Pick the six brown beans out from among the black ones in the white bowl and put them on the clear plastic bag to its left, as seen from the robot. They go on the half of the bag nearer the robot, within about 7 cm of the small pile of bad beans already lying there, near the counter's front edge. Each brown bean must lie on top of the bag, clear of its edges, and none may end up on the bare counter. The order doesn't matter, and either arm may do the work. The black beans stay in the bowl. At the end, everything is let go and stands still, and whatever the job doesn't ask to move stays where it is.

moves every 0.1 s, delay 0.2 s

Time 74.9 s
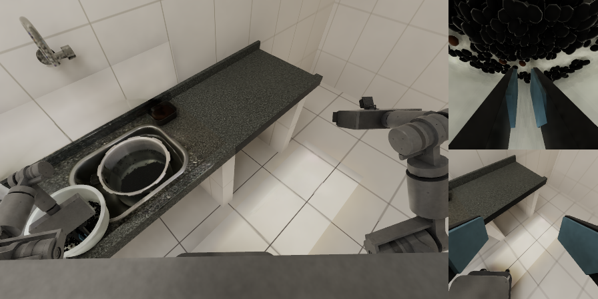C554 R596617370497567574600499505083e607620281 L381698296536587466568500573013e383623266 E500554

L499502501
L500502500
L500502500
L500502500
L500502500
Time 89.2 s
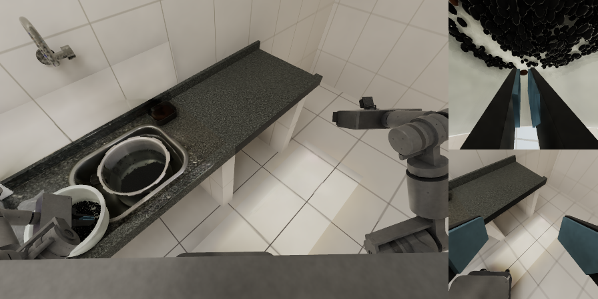C554 R596617370497567574600499505083e607620281 L381689311554580526458499591007e397627262 E500554

L485458467507486494500e501501495
L490462466507487496500e502501496
L495468467506489498500e502501497
L499475471504491499500e501500498
L501482477503494499500e500500499
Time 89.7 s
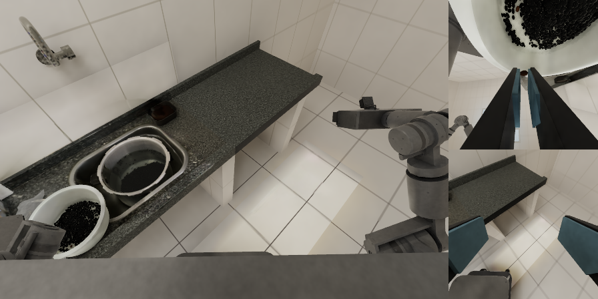C554 R596617370497567574600499505083e607620281 L375666293554568550437494577007e397628259 E500554

L501490487502496500500e500500499
L500497496e500500500
hold
hold
hold
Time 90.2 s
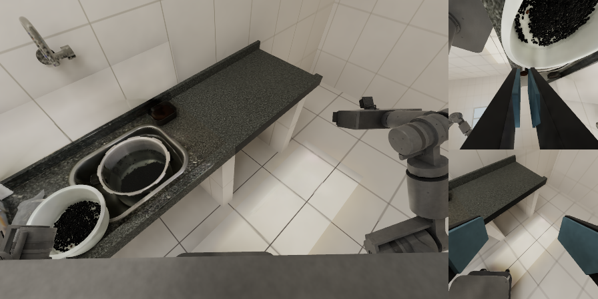C554 R596617370497567574600499505083e607620281 L375660285550566557430491571007e397628259 E500554

hold
L498500499500501501500e499500499
L493504497500504505500e496501495
L487509495500508510500e494503489
L482512493501513513500e491504484
L477516490501517516500e488504480
L474519488501520519500e487504476
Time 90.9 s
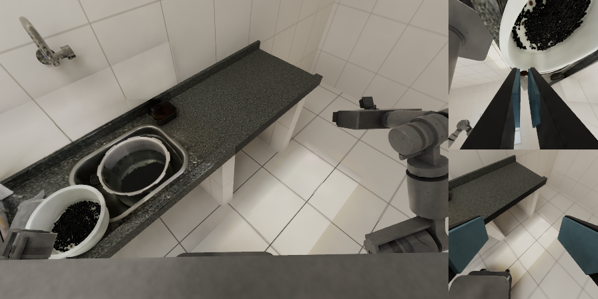C554 R596617370497567574600499505083e607620281 L371662284547571553439483577007e395629255 E500554

L473521487500524521500e486503473
L473522486499528521500e484502471
L474523485499531520500e482500470
L476526483499533518500e483499470
L479526482498535516500e483497470
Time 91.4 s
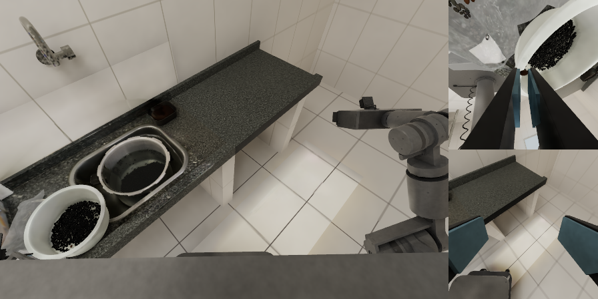C554 R596617370497567574600499505083e607620281 L356673277537587533490468594007e388630241 E500554

L482526481497535515500e484496471
L486526481497534512500e485495473
L490525480497533509500e486494476
L492523480497531507500e488494479
L495520482497527505500e489494482
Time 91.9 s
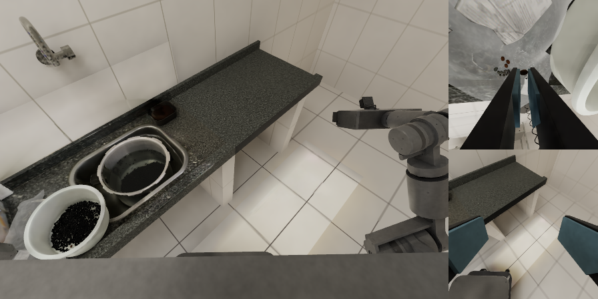C554 R596617370497567574600499505083e607620281 L346687268524597510558478578007e380628226 E500554

L497516484497521504500e491494486
L498512488498515502500e494496490
L499507493498509501500e496497495
L500502497499503500500e498499498
hold
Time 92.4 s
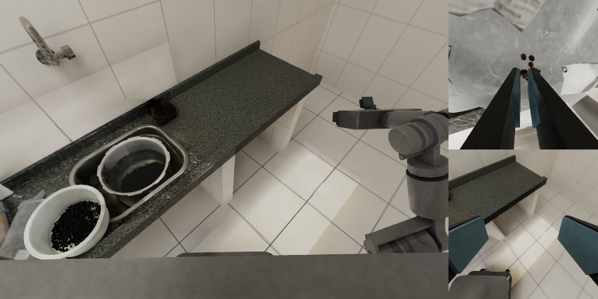C554 R596617370497567574600499505083e607620281 L344696261518598496586486549007e375626218 E500554

hold
hold
hold
L499499500500500500514
L499499500500500500505
hold
